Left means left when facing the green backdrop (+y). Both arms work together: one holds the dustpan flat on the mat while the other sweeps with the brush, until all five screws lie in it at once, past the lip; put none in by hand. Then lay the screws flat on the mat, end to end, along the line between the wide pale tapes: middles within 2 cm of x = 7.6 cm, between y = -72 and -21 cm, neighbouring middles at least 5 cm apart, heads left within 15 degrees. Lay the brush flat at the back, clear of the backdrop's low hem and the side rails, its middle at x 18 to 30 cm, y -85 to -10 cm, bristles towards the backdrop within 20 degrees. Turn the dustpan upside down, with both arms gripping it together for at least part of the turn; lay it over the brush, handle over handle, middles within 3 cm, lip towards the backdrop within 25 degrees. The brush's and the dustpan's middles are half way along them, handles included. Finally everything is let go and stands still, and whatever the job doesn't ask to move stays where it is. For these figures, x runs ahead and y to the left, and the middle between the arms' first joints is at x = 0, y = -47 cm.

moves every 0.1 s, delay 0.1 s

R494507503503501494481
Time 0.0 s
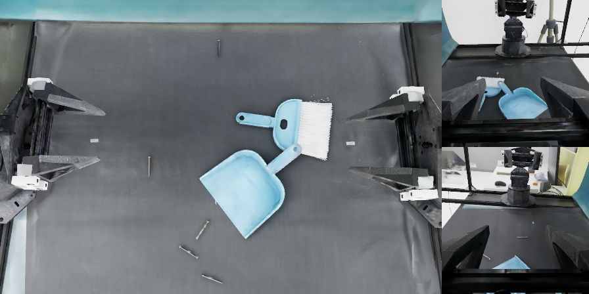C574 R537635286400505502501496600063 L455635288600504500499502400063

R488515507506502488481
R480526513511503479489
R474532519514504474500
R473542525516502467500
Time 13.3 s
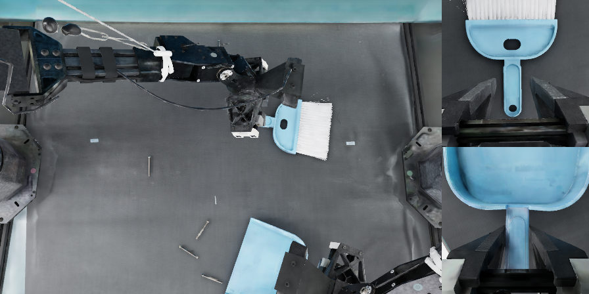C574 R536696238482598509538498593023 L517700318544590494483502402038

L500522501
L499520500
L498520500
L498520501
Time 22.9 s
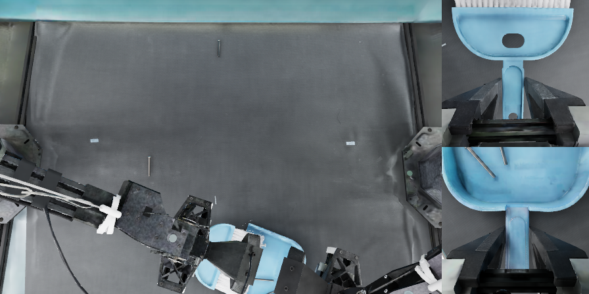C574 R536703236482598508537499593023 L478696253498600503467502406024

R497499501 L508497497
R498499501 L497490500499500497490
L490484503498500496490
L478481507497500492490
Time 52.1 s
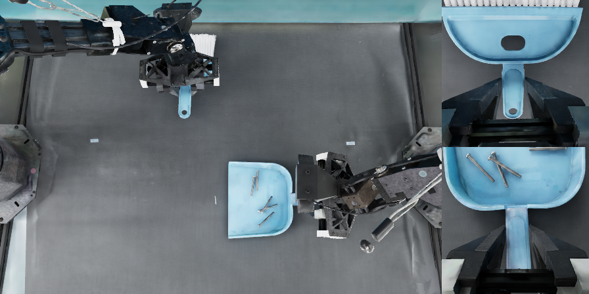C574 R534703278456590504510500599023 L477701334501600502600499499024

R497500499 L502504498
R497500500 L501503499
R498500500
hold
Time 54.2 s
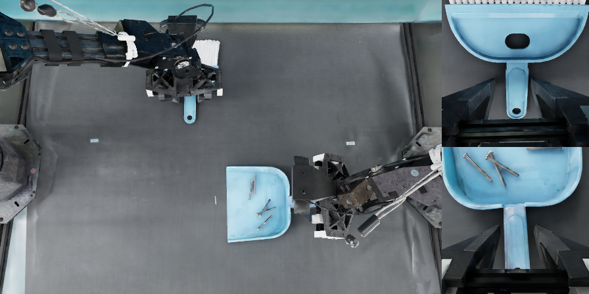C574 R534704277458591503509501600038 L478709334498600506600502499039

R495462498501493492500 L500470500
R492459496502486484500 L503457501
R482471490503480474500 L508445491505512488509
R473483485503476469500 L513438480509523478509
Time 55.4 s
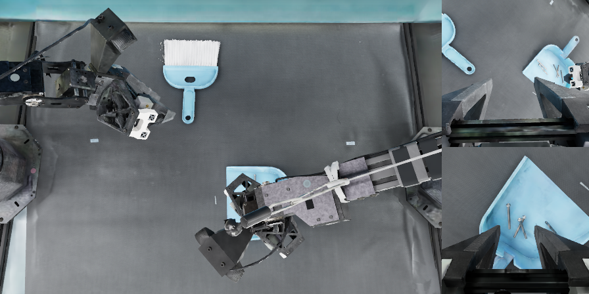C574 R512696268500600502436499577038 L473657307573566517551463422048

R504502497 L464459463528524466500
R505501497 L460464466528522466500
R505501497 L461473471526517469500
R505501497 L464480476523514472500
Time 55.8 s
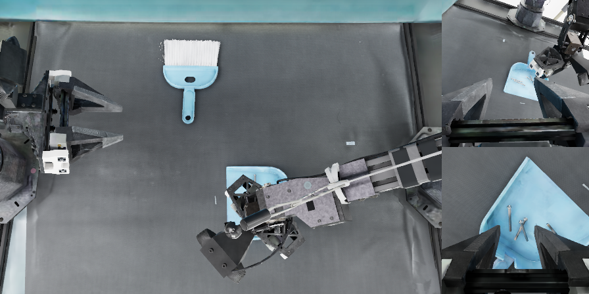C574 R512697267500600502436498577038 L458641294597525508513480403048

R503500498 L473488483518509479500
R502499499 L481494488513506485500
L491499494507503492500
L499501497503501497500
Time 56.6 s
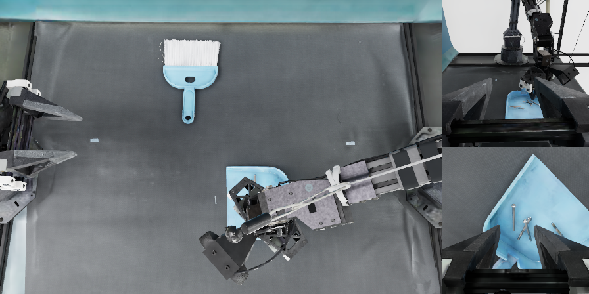C574 R513698267501600502435499576038 L447635288600495499499500400048

R499498499 L503502500
R499498500 L502502500
R499498500
R499498500
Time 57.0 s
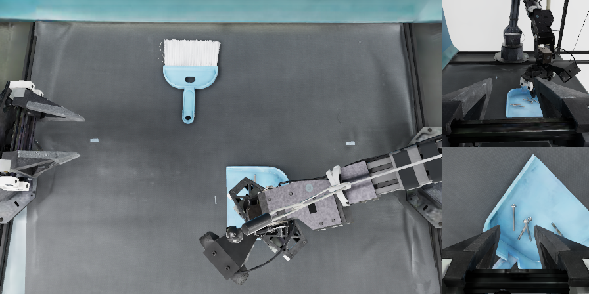C574 R513698267501600502435499576038 L447636288600496499499500400048

hold
hold
hold
L500498500
L500498500
hold
L500498500
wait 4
R503506499500500500473
R506511498500500500473
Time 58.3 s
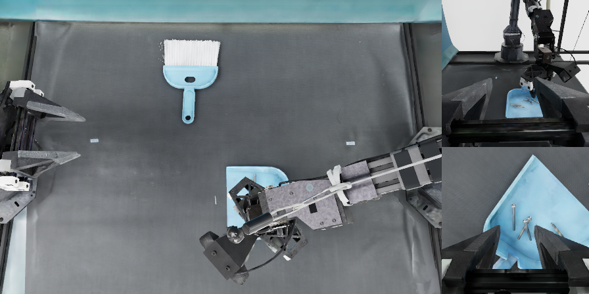C574 R513697267500600502435499576032 L448636288600496499499500400048

R507511498500500499483
R505513498
R504514500
R504516500
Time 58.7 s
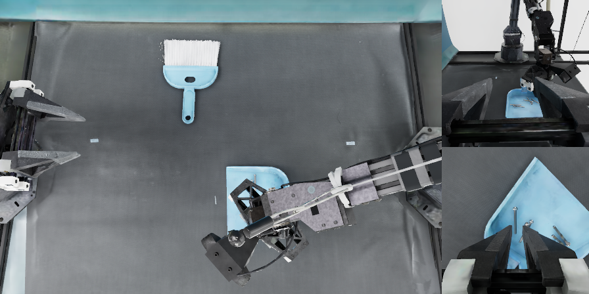C574 R513699266499600502435498576010 L448636288600496499499500400048

R505518500
R505516500
R505515499
R505517499
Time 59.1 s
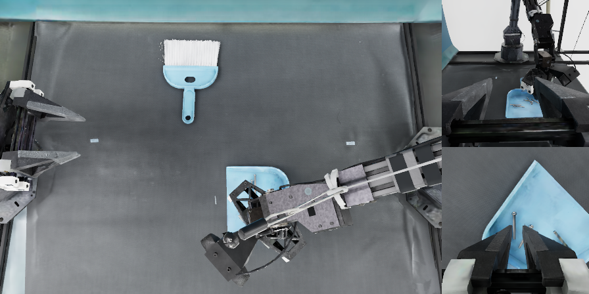C574 R513701266498600502435498576010 L448636288600496499499500400048

R505516500
R506513500
R506511501
R506510501
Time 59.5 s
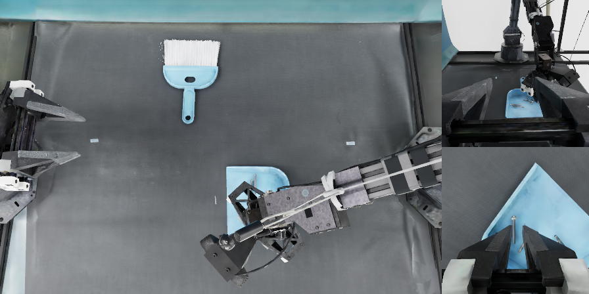C574 R512703266498600502435498576010 L448636288600496499499500400048

R506510501
R506509500
R505506500
R503504500
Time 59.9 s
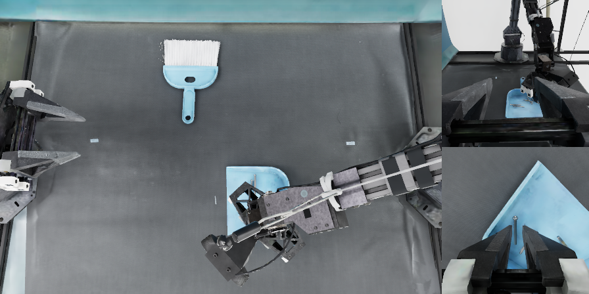C574 R514705266500600502435499576010 L448636288600496499499500400048

R501502500
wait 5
R500503500
R501505500
R501505500
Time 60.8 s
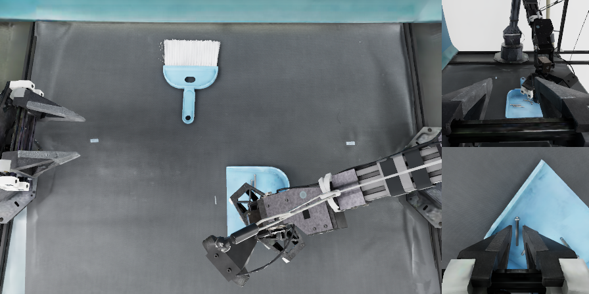C574 R514706266501600502435499576010 L448635288600496499499500400048

R500504501
R500502501500500501490
R500501501500500501490
R501501499
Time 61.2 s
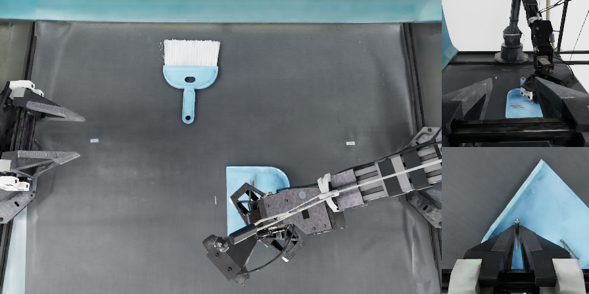C574 R514707266500600502435498576002 L448635288600496499499500400048

hold
R502502499
R502502500
R501492499
R501483499
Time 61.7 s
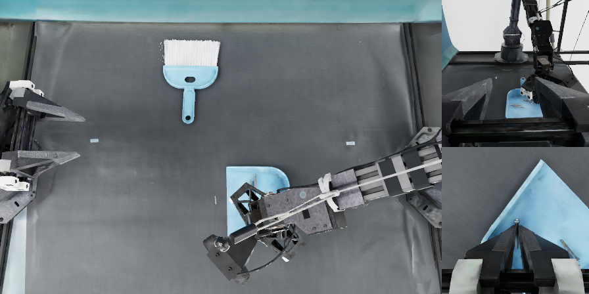C574 R514707266500600502435498576002 L448635288600496499499500400048

R501473499
R497462499
R493468499
R492478499499500503499
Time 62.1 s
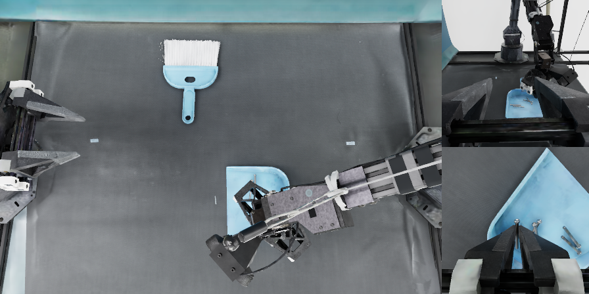C574 R516702266503600503435500576002 L448635288600496499499500400048

R492487499499500503499
R491488499499500503499
R491489499499500504499
R492489500499500503499
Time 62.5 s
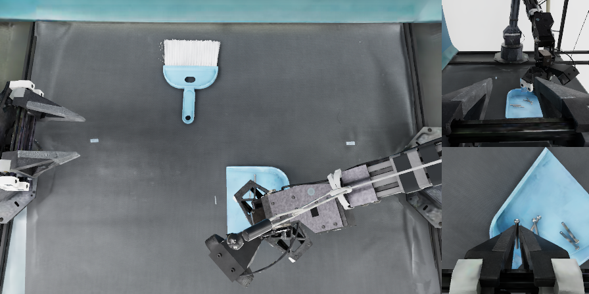C574 R516700266503600502435500576002 L448635288600496499499500400048

R494492500
R496494500
R498497501
R498499501
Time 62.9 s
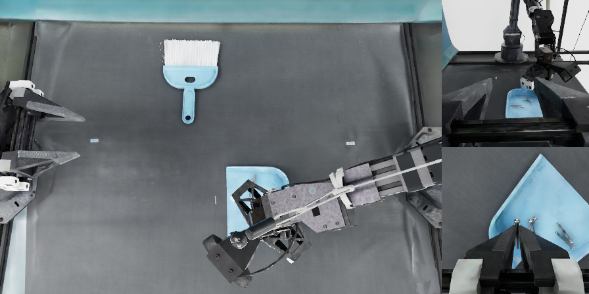C574 R515698265501600502435499576002 L448635288600496499499500400048

hold
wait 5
R492500510500506500499
R483499521500510500499
R471500537501518500499
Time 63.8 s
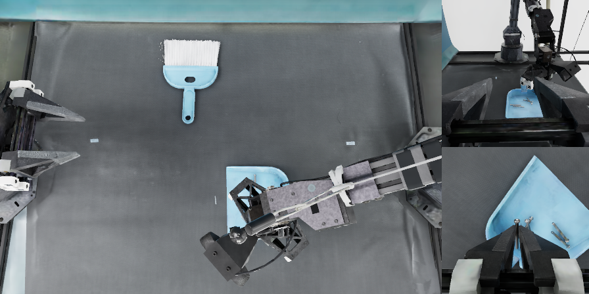C574 R512696267500600501437499578002 L448635288600496499499500400048

R464504548501524499499
R458504556500527498499
R454503560500528498499
R452503562500530498499
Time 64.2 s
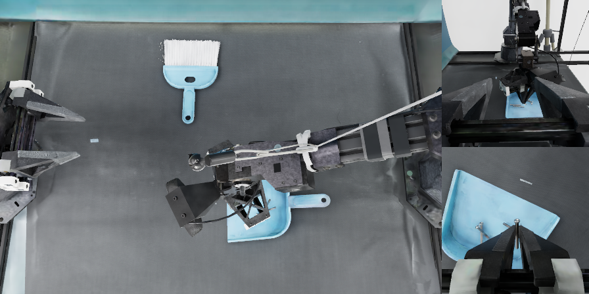C574 R499695283499600501462498592002 L448635288600496499499500400048

R452503562500530499499
R457510553500526499499
R463517546500523499499
R477526527500513499499
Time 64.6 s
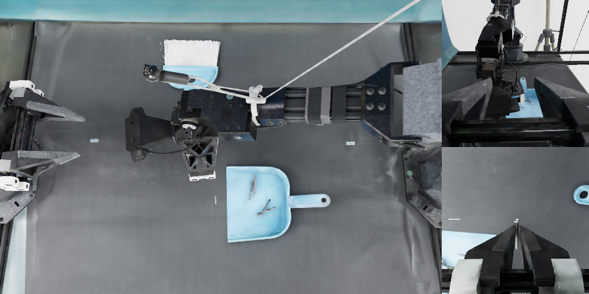C574 R483696304501600501496499600002 L448635288600496499499500400048

R488530513500506499499
R496526503
R498520498
R499513498
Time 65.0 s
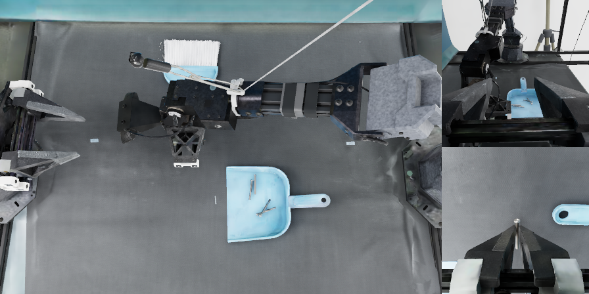C574 R479704310502600501505499600002 L448635288600496499499500400048

R500511497
R501509498
R502508497
R502506497
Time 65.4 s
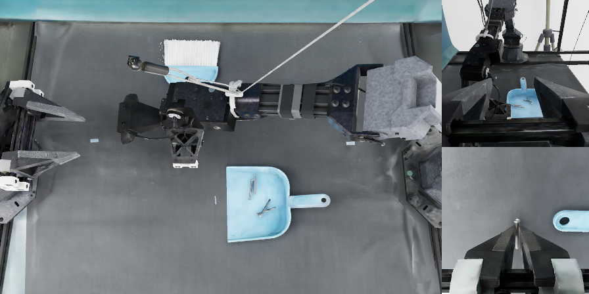C574 R478706310501600501505499600002 L448635288600496499499500400048

R502506497
R502505497
R503505497
R502504497
R502504498
R501503498
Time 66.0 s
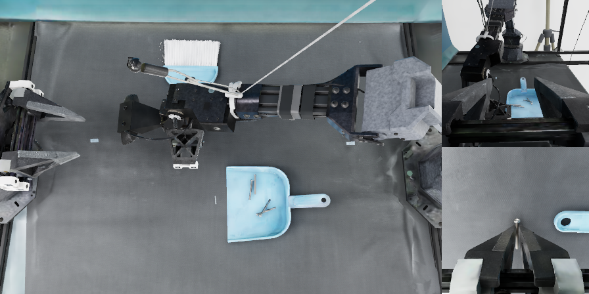C574 R478707310501600501505499600002 L448635288600496499499500400048

R501502499
hold
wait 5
R501500500500500500514
R501500500500500500513
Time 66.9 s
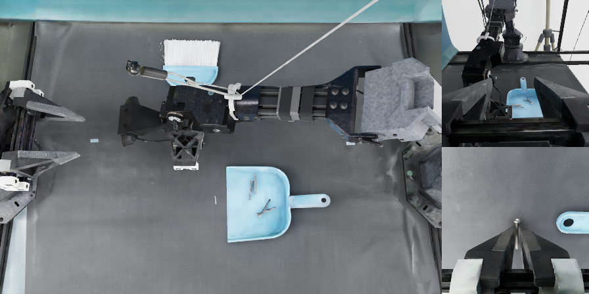C574 R479708309502600501505499600004 L448635288600496499499500400048

R500499500500500500510
hold
hold
hold
R500484500501498500521
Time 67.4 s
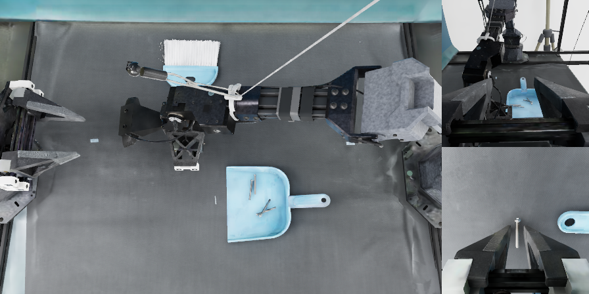C574 R479708309502600501505499600014 L448635288600496499499500400048

R500469499500497500521
R513461487500483501512
R524455474500469504500
R539466458500460504500
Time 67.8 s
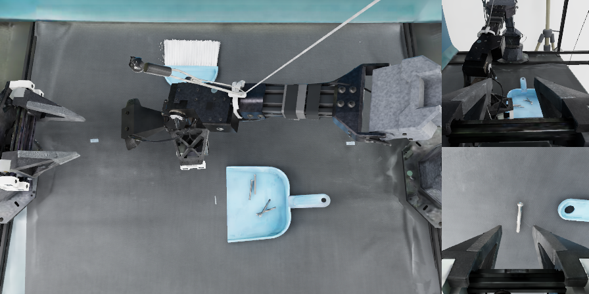C574 R483702308505600501493499600034 L448635288600496499499500400048

R549480448500456503500
R554488447500455502500
R556492448500456501500
R553498456500462501500
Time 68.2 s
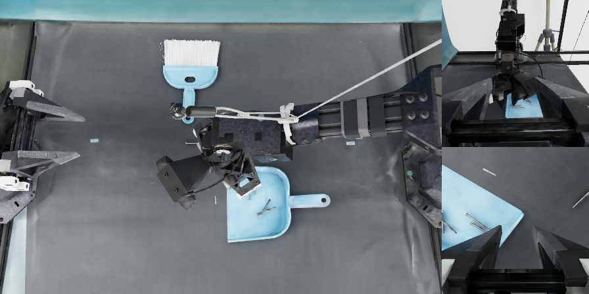C574 R499695291501600502442499581034 L448635288600496499499500400048

R549503463499467501500
R537511476499481500500
R528516486499493500500
R515512495
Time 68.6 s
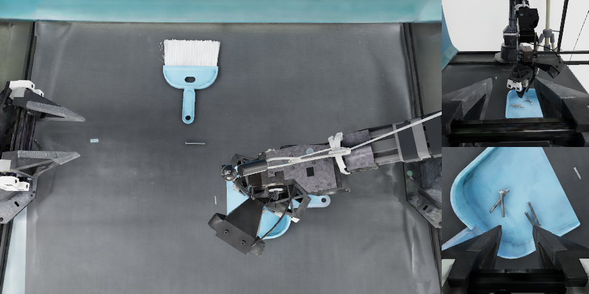C574 R514697279500600502417499556034 L448635288600496499499500400048

R508505497
R504501498
R502500498
R502501498
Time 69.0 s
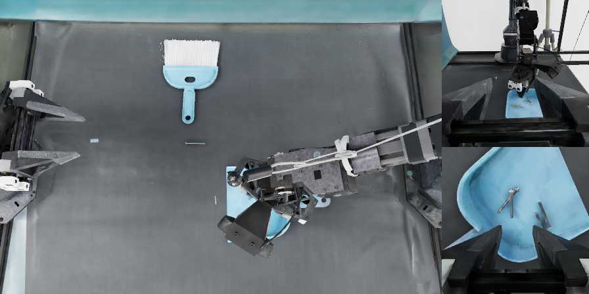C574 R516699279500600501417499556034 L448635288600496499499500400048

R502501498
R502500498
hold
hold
hold
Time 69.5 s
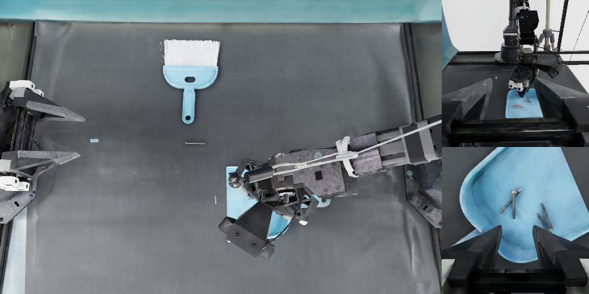C574 R517699278500600501417499556034 L448635288600496499499500400048

hold
hold
R503506500501500500476
R506511500501501500476
R505510499500501500486
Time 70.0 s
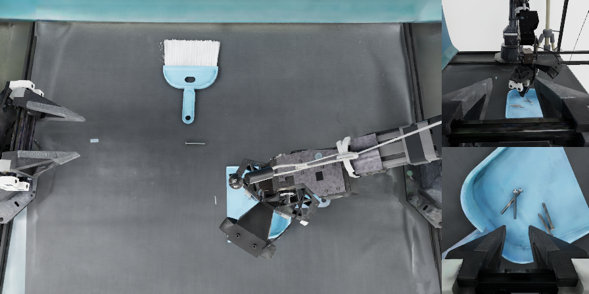C574 R517700278500600501417499556018 L448635288600496499499500400048

R502511500
R501512500
R501514500
R501515500
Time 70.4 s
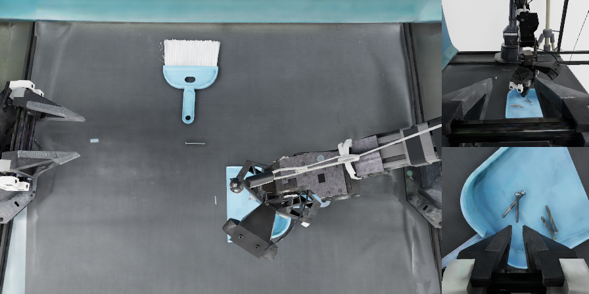C574 R518702278498600501417498556011 L448635288600496499499500400048

R502513500
R502513500
R501513500
R501513500
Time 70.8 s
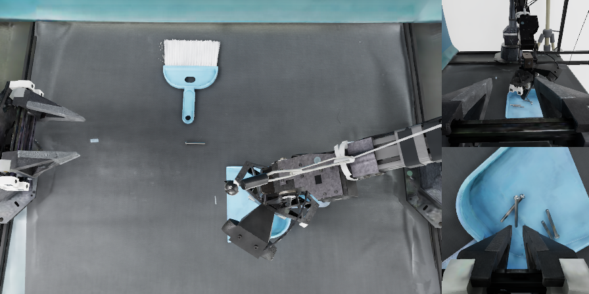C574 R517704278498600501417498556011 L448635288600496499499500400048

R502511500
R502508500
R502507501
R502507501
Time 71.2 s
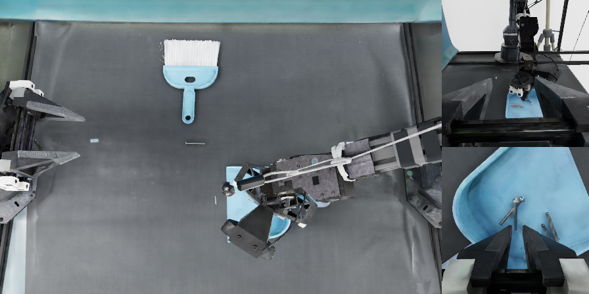C574 R517706278498600501417498556011 L448635288600496499499500400048

R502507500
R501505500
R501503500
hold
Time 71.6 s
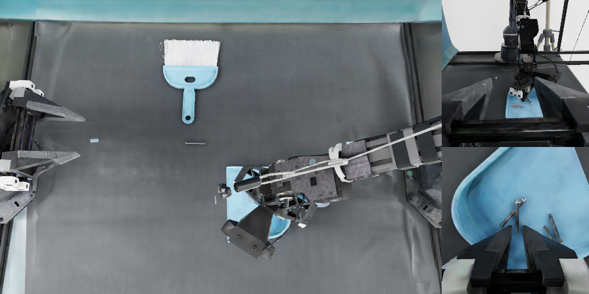C574 R518707278500600501417499556011 L448635288600496499499500400048

hold
hold
R500500500500501500490
R500500500500501500490
hold
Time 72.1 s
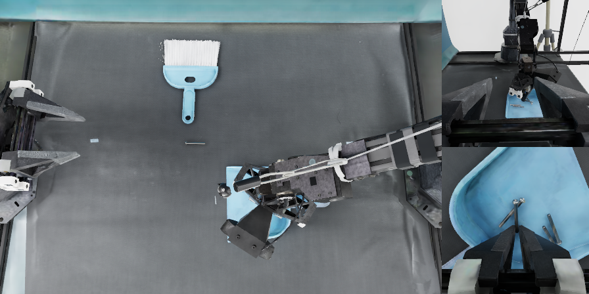C574 R517707278499600501418499557002 L448635288600496499499500400048

hold
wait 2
R501489499
R500477500500501499499
R493465510500515501499
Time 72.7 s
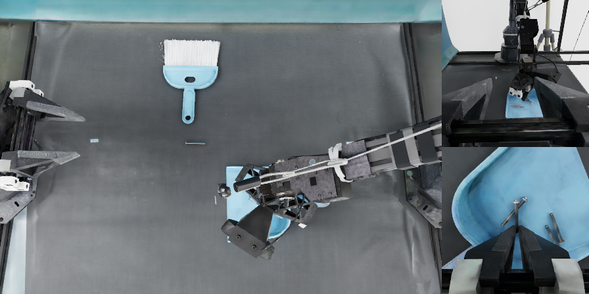C574 R519707278502600501418501557002 L448635288600496499499500400048

R483455520501528503499
R472465540501538504499
R465478555501542504499
R461489564501545504499
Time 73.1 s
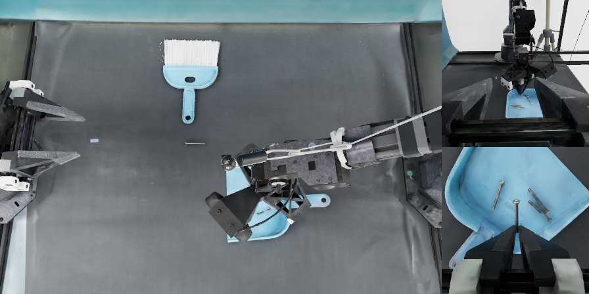C574 R515697284503600501442501582002 L448635288600496499499500400048

R463495565501545502499
R468504556501540502499
R473512547501534502499
R482517530501520503499
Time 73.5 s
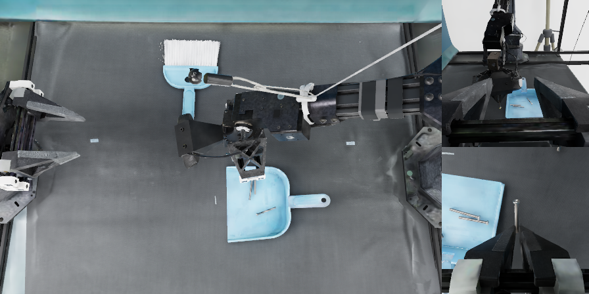C574 R505699303504600500492500600002 L448635288600496499499500400048

R487518517501508503499
R491514510502502503499
R492509507502501503499
R493503506501500503499
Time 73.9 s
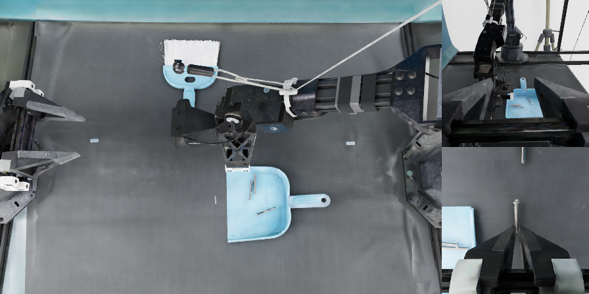C574 R503706308504600500504499600002 L448635288600496499499500400048

R495502505
R496499505
R496498505
R496498505
R496498506
R496498505
R496498505
R495497505
R495497505
R496498505
R496498505
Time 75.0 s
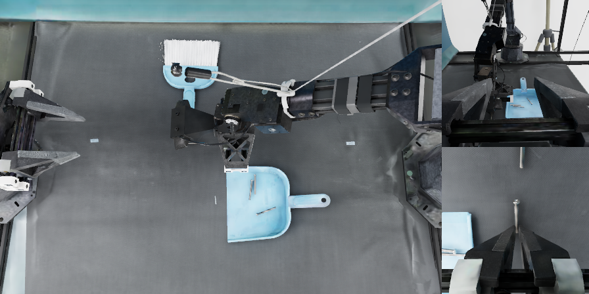C574 R502708308503600501504499600002 L448635288600496499499500400048

R496497505
R497498504
R498498504
R498498504
R499498504
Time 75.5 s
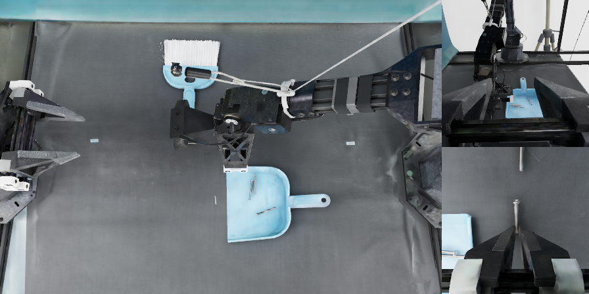C574 R502708308502600501504499600002 L448635288600496499499500400048

R499498503
R499498502
R499498500
R499498500
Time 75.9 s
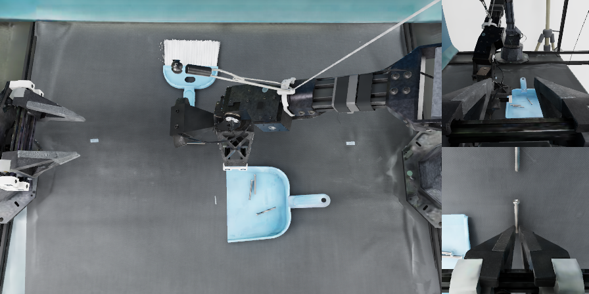C574 R502708309502600501505499600002 L448635288600496499499500400048

hold
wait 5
R499499499500500501514
R499499499500500501513
R500499499500500500510
